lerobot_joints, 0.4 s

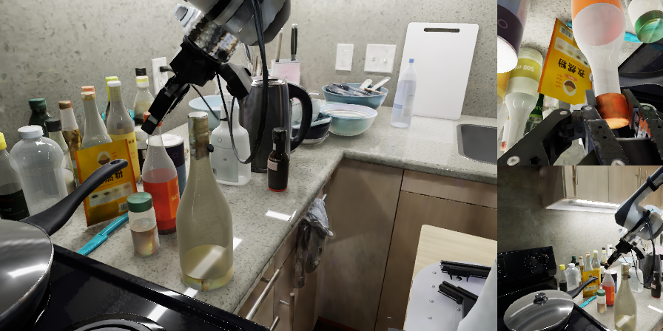R joints 8 -1 -9 -136 58 161 -75, 606 -5 224, 55 26 -79, -41 91 2, 32. Camera 159 469 422, 43 -81 -41, -88 -47 0
{"j1.pos": 7.8, "j2.pos": -1.3, "j3.pos": -8.5, "j4.pos": -135.8, "j5.pos": 57.5, "j6.pos": 161.2, "j7.pos": -74.7, "grip.pos": 36}

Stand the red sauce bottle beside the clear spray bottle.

{"j1.pos": 6.9, "j2.pos": -7.7, "j3.pos": -9.5, "j4.pos": -139.1, "j5.pos": 50.3, "j6.pos": 159.8, "j7.pos": -69.9, "grip.pos": 0}
